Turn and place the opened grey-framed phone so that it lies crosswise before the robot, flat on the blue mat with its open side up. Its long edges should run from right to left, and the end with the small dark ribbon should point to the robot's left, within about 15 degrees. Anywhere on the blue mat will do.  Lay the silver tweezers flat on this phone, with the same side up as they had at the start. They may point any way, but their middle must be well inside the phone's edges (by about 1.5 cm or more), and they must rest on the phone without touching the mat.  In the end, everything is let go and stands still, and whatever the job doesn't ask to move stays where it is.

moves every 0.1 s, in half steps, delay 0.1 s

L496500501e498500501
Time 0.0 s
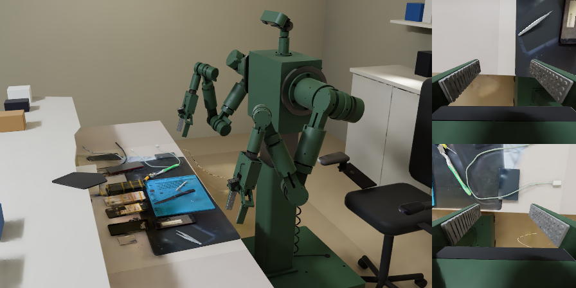C520 R458688798473596490467500594087e502674820 L517688588475596492466499594087e570670601

L483504507502500499500e490496503
L466506512503500497500e481492506
L453508518505500494500e471488508
L440512524505502494500e465484510
L432514531505502494500e462482513
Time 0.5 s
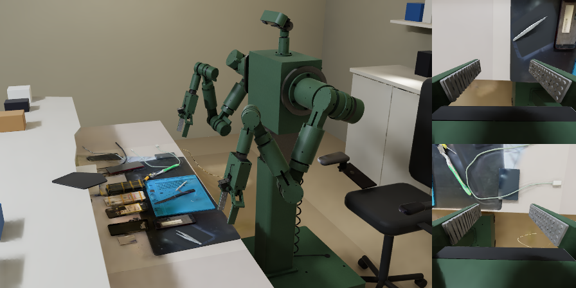C520 R458688798473596490467500594087e502674820 L508690591478597494466498594086e565668602

L427516536507500494500e456476515
L422518540506502492500e453472516
L421518544506502492500e449466517
L422518546506502492500e449464519
L426518547503502491500e449460519
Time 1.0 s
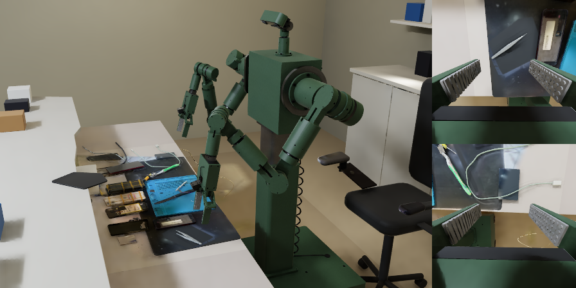C520 R458688798473596490467500594087e502674820 L487695601485599500467495594086e553661607

L431518550503502491500e452456520
L437518548502502491500e454456522
L447518545499500490500e457456523
L456516540500500492500e463456521
L462514534500500494500e468460520
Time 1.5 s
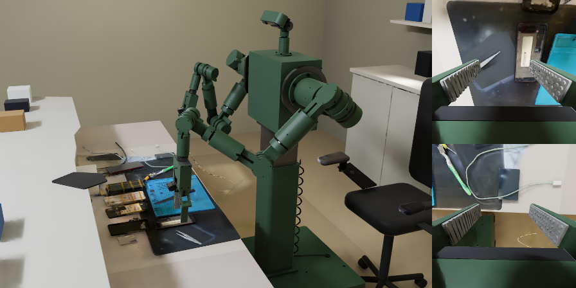C520 R458688798473596490467500594087e502674820 L470701614494600502468497595086e541649612

L469514530498500492500e472462519
L476510524496500495500e475466516
L482508518499498496500e483474513
L489506514499498496500e488480510
L494502508e493488506
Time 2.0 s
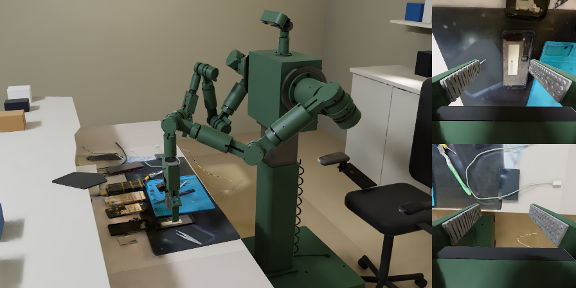C520 R458688798473596490467500594087e502674820 L463705620500600500467500594086e535641616

Le499496502
hold
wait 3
L503502510
L506502519
L504504522
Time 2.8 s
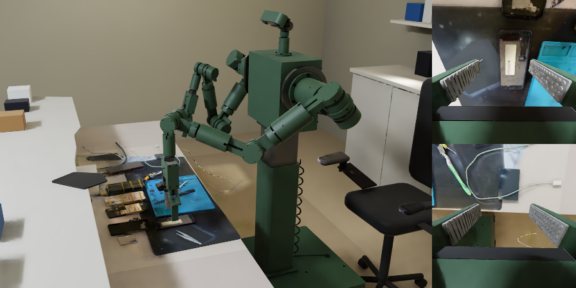C520 R458688798473596490467500594087e502674820 L463705623500600500467500594086e534640618

L504508522
L506512519
L505516517
L503520512
L502520508
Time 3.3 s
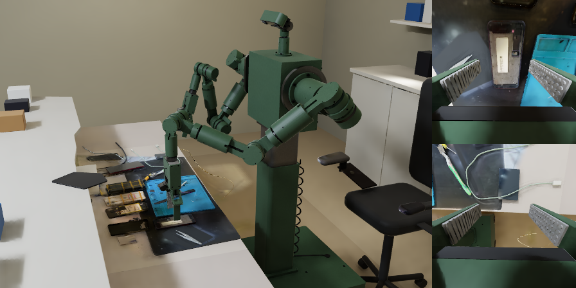C520 R458688798473596490467500594087e502674820 L464708628500600500467500594086e535642620

L502522506
L501524502
L502524499
L502522499
L502512499
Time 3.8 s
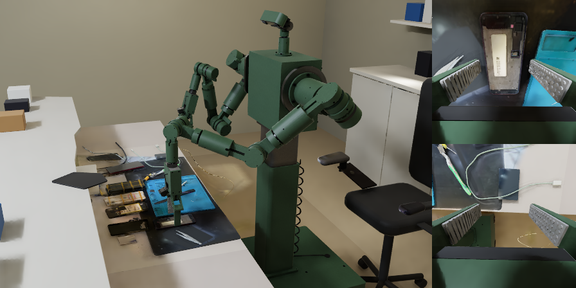C520 R458688798473596490467500594087e502674820 L464714629500600500467500594086e536645621

L500504500
L500500500500500500490
L500498500500500500490
L500498500500500500486
L500498500500500500494
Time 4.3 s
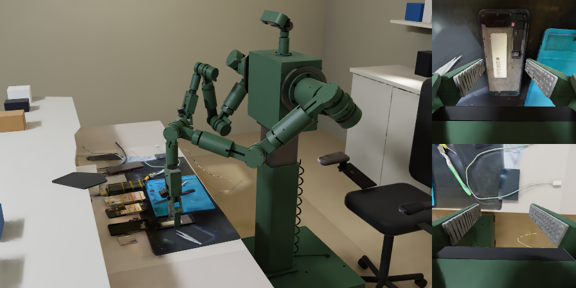C520 R458688798473596490467500594087e502674820 L464715629500600500467500594074e536645621

L500500500500500500489
L500500500500500500491
L500486500500500500492
L500474500500500500493
L508466519500488500490
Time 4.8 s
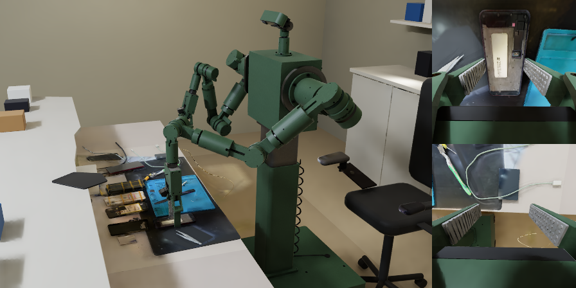C520 R458688798473596490467500594087e502674820 L465713628500600500467500594070e536645622

L519464536500476500490
L523466543500472500490
L521470544500472500490
L521472542501474502490
L520474540501474502490
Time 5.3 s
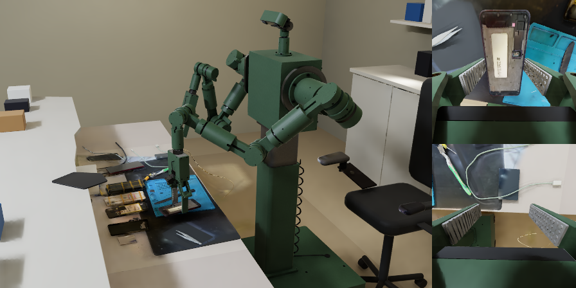C520 R458688798473596490467500594087e502674820 L470703638500600499446501584070e537646628

L511486522502486499490
L502498506
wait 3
Le500500500
L501500504500496500490e500500500
L502500508500490500490e500502500
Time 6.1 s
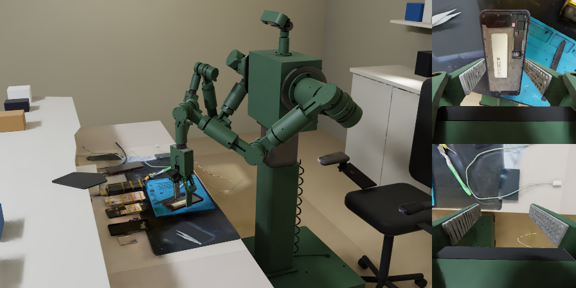C520 R458688798473596490467500594087e502674820 L472701642500600500438500578070e538647632

L503500512498484501490e502502501
L505502515498480501490e502504501
L505502517501478502490e502504499
L506502519501474502490e504506501
L509504522500470500490e502504501
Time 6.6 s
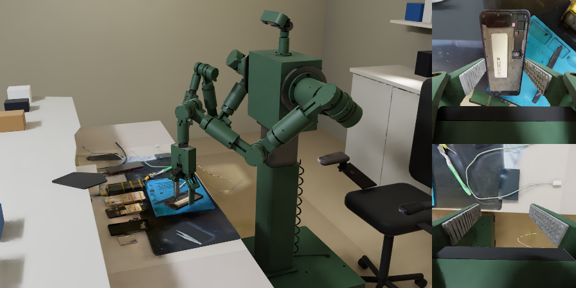C520 R458688798473596490467500594087e502674820 L473701646499600499424500565070e538648632

L510504526500468500490e502504501
L510504528500468500490e502506501
L513504530500466500490e504506501
L515504531501464502490e504508501
L517506530501466502490e507510502
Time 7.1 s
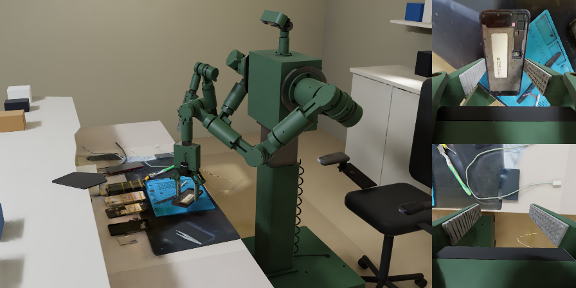C520 R458688798473596490467500594087e502674820 L476702654499600499407499537070e539649633

L519506530500466500490e505506503
L520506532501464498490e503504503
L519506530502466499490e503506503
L519506530500468500490e504508501
L521508527499470498490e503506503
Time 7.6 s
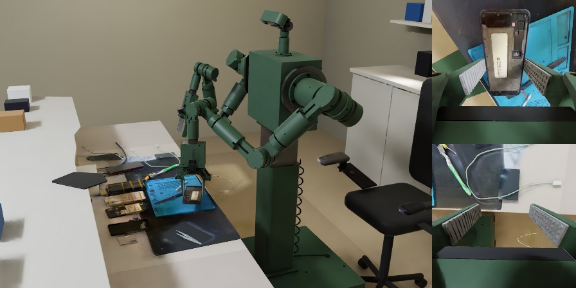C520 R458688798473596490467500594087e502674820 L481704663499600500400499503070e541651633

L520506525500472500490e505506503
L519504523500474500490e504506501
L518506520499478498490e502504501
L515504516502482499490e502504501
L512502513502486499490e504504501
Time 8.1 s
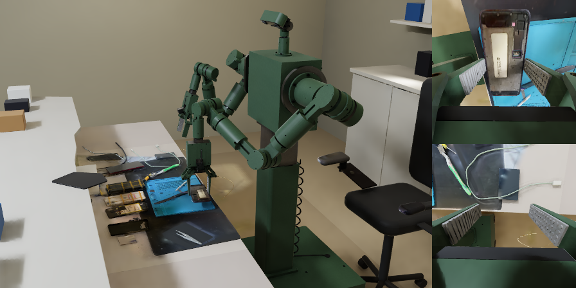C520 R458688798473596490467500594087e502674820 L486705669500600500402500478069e541653634

L509504510499488498490e501502502
L504502507500494500490e500500500
Le500500500
hold
hold
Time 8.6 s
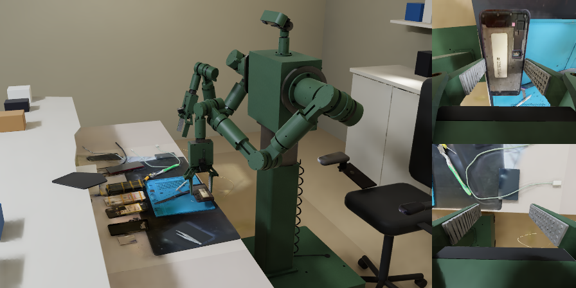C520 R458688798473596490467500594087e502674820 L488706671500600500404500472069e542654634

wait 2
L502506499
L502512499
L502512499e513512521
L499510498e514512525
L501510504
L502508501
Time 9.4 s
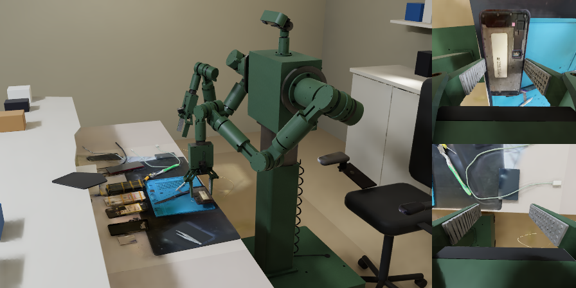C520 R458688798473596490467500594087e502674820 L488708671500600500404500472069e544656636

L502508499
L500508500
L500506500e507504517
L500506500e508506519
L501506502
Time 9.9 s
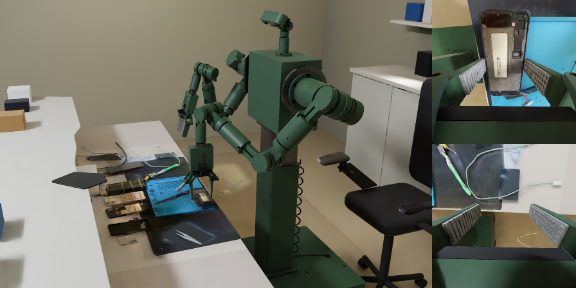C520 R458688798473596490467500594087e502674820 L488710671500600500404500472069e546657638

L500504500
L500504500
L500504500
L500504500
L500506500
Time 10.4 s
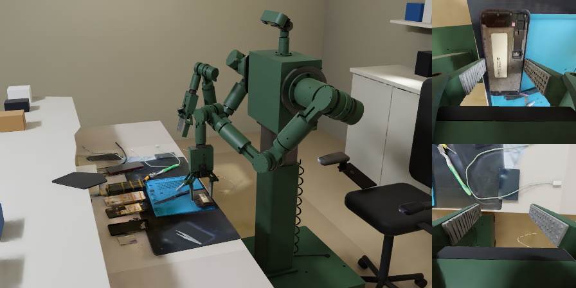C520 R458688798473596490467500594087e502674820 L488711671500600500404500472069e546657638

L500506500
L500504500
L500504500
L500504500
L502504499
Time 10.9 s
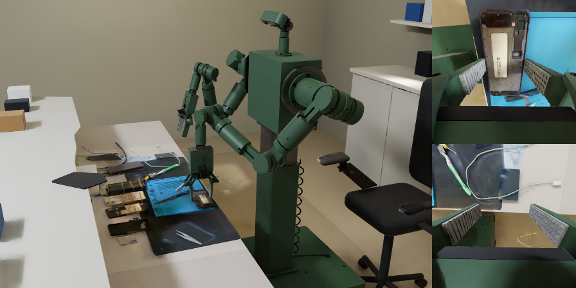C520 R458688798473596490467500594087e502674820 L488713671500600500404500472069e547658638

L500504500
L500502500
hold
hold
hold
L499500498500500500514
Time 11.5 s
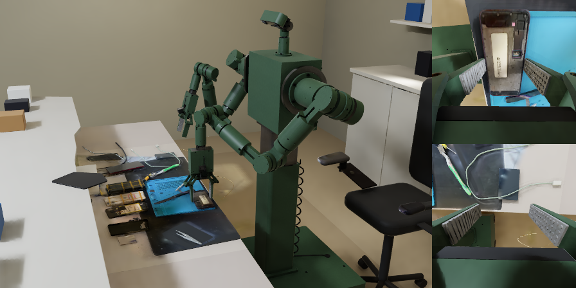C520 R458688798473596490467500594087e502674820 L488713671500600500404500472069e547658638

L499498498500500500513
L500496500500500500511
L500494500
L499486498
L498478494500498500500
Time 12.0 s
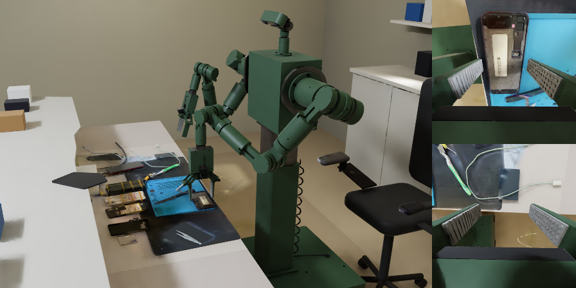C520 R458688798473596490467500594087e502674820 L488712671500600500404500472080e547658638

L495468470501490502469
L495460447502484501469
L495466447502486501478
L493470454502488501500
L497484476500494500506e501498502
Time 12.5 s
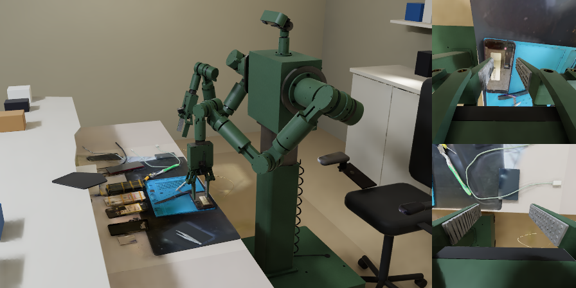C520 R458688798473596490467500594087e502674820 L487703661499600502407500462045e545657635

L498496494e503502510
hold
hold
hold
L495502476502492499500e502502485
L486508410504474499500e502506449
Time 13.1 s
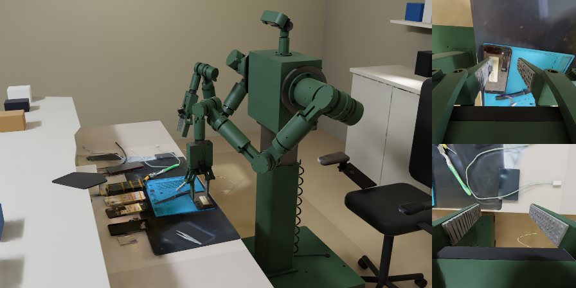C520 R458688798473596490467500594087e502674820 L487702657499600502409500460048e545657633

L477508336506456500500e505504411
L473496289507444504500e509498389
L478476277507440508500e511488388
L489464307505448511500e512484405
L497472376502468508500e509488439
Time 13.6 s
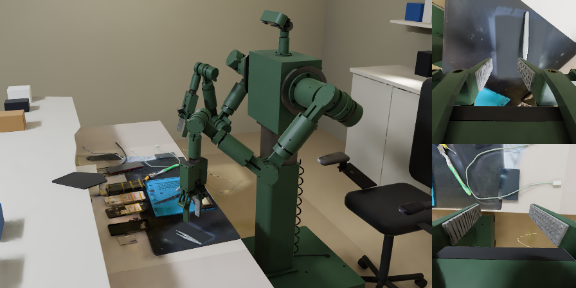C520 R458688798473596490467500594087e502674820 L481700610493600507436501423048e547656611

L498488452501488504500e501494477
L500496492
hold
hold
hold
L497512503500502500475
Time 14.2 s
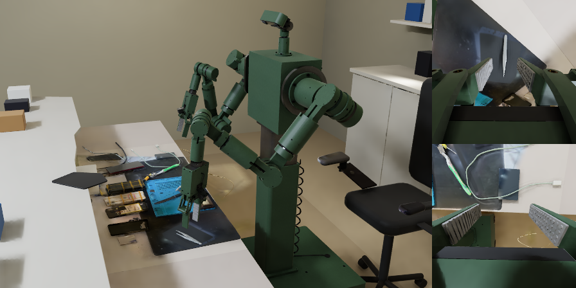C520 R458688798473596490467500594087e502674820 L481697599490599507444500417048e548655604

L493522504500504500475
L495524504499504498484
L495524504499504498500e500508521
L497526503e501510525
L497526505500502500500
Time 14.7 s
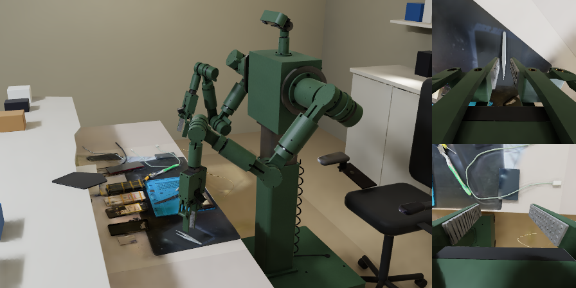C520 R458688798473596490467500594087e502674820 L479703600491599507441500419022e549656606

L499526502
L500526500
L502522499
L502520499
L500514500
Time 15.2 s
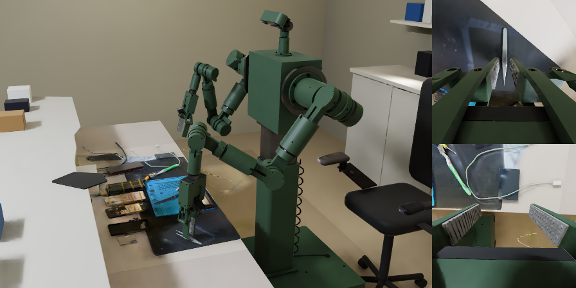C520 R458688798473596490467500594087e502674820 L479710600491599507440500420022e551659608

L500508500e500504515
L500504500500500500494e498504515
L501502502502500501494
L500500500500500500487
L500500500500500500493
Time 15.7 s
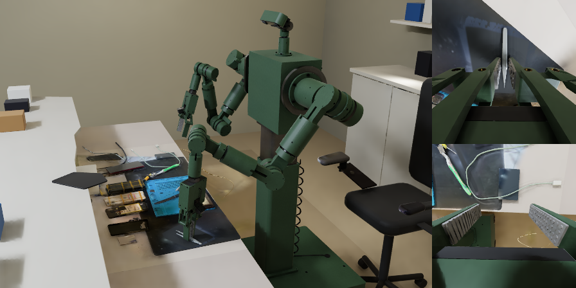C520 R458688798473596490467500594087e502674820 L479711600490599507440500420014e551660610

L500500500500500500494
hold
L501484502
L499470504500502500500
L503460537500512500500
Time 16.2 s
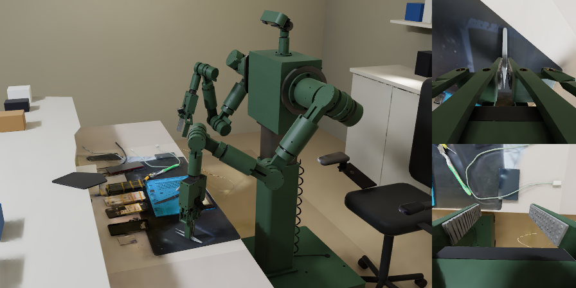C520 R458688798473596490467500594087e502674820 L479709600491599507440500420009e550659610

L507452567500520500500
L505456567501518502500
L504464557501516502500
L503482530500508500500
L500496506
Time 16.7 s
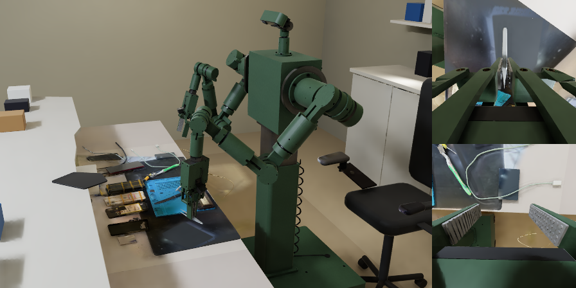C520 R458688798473596490467500594087e502674820 L481699615492599509429500429009e547657615

hold
hold
L498502515500506500500e499500504
L497508555500516500500e498502515
L499514602500530500500e498504530
L504518641499540498500e498504542
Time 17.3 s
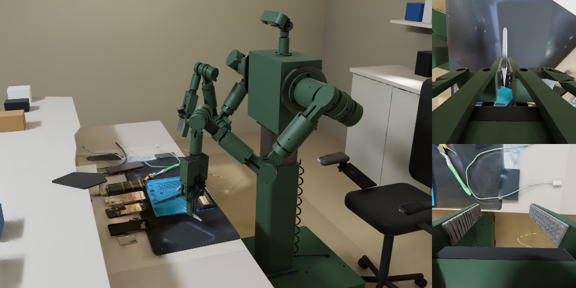C520 R458688798473596490467500594087e502674820 L480700624492599509423500436009e547657618

L514518661499544498500e496504549
L527514661500546500500e500504550
L535510646502542499500e501502546
L534508615502532499500e503502537
L522504568501518502500e502502522
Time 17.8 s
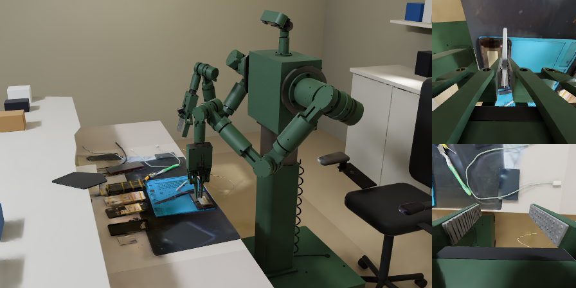C520 R458688798473596490467500594087e502674820 L486703664497599512404501472009e546658630

L507502525500506500500e502500508
L501500504
hold
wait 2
L500504500
L500508500
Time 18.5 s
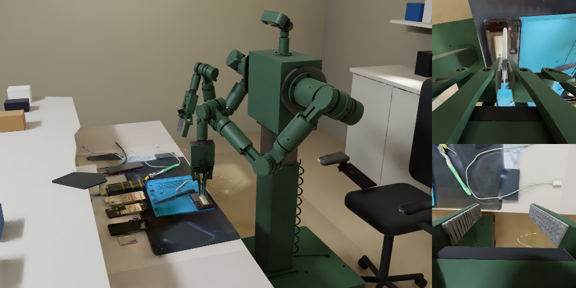C520 R458688798473596490467500594087e502674820 L488704670498599512403501477009e546658633

L500508500
L499506498
L501506498
L502506499
L500504500
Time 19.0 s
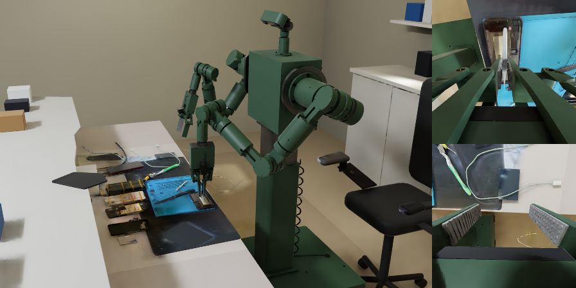C520 R458688798473596490467500594087e502674820 L488706670498599512403501477009e547659632

L500504500
L500504500
L500506500
L499506498
L499504498
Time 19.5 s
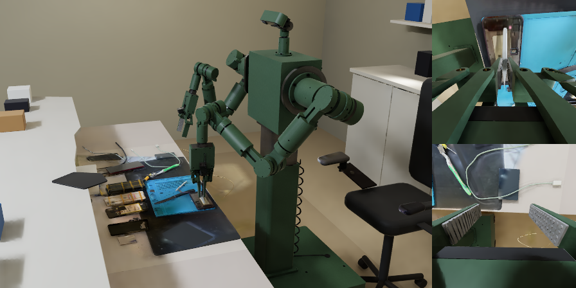C520 R458688798473596490467500594087e502674820 L488707670498599512403501477009e547659632

L500504500
L502506499
L502506499
L500504500
hold
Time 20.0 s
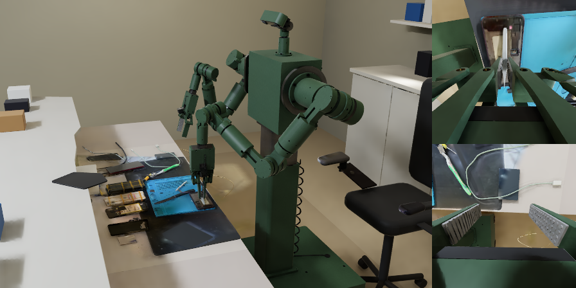C520 R458688798473596490467500594087e502674820 L488708670498599512403501477009e548660632

hold
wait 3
L500500500500500500516
L500500500500500500516
L500498500500500500518
L500494500500500500509
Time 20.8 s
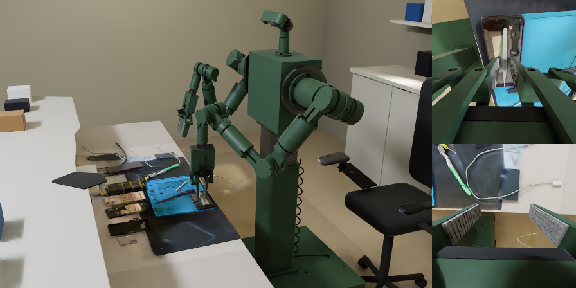C520 R458688798473596490467500594087e502674820 L488708670498599512403501477022e547659632

L500478500500500500535
L500464500501500502532
L498434501501500502521
L498410501500500500505
L497414503
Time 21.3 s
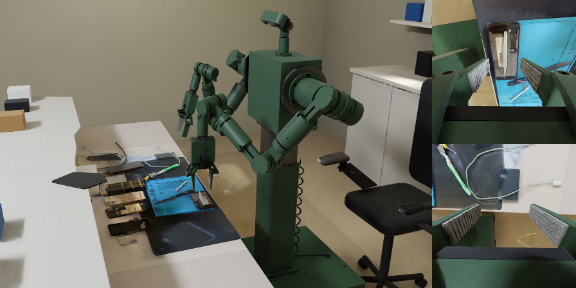C520 R458688798473596490467500594087e502674820 L489697670498599512403500477059e544656634

L497424503
L497458503
L496490501
hold
hold
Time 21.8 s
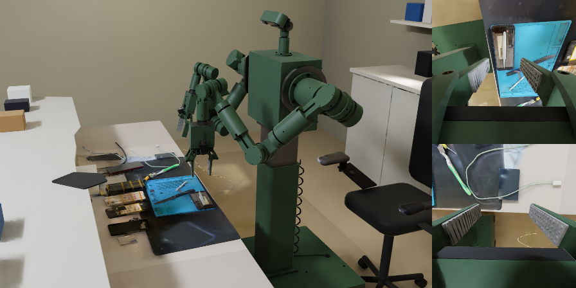C520 R458688798473596490467500594087e502674820 L488685670497599512403500477059e539649637

hold
hold
hold
hold
hold
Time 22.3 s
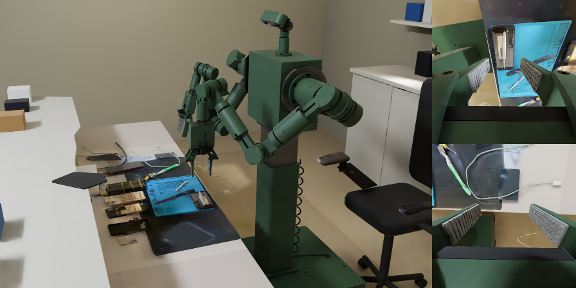C520 R458688798473596490467500594087e502674820 L488684670497599512403500477059e539649637

hold
hold
hold
hold
hold
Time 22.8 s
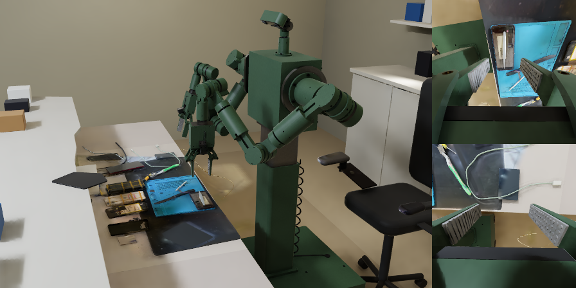C520 R458688798473596490467500594087e502674820 L488684670497599512403500477059e539649637

done
